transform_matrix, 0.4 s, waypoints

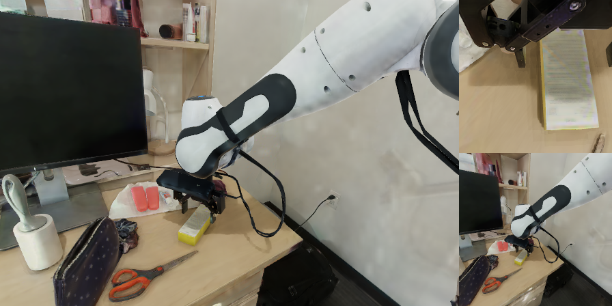R 709 63 37, -2 -1 -100, -93 -37 3, 83. Camera 307 412 500, 60 -68 -43, -72 -69 9
matrix: 0.367 -0.930 -0.024 0.709 -0.930 -0.367 -0.009 0.063 0.000 0.026 -1.000 0.037; gripper: 0.083

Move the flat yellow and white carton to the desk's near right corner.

matrix: 0.396 -0.918 0.000 0.706 -0.918 -0.396 -0.003 0.064 0.002 0.001 -1.000 0.016
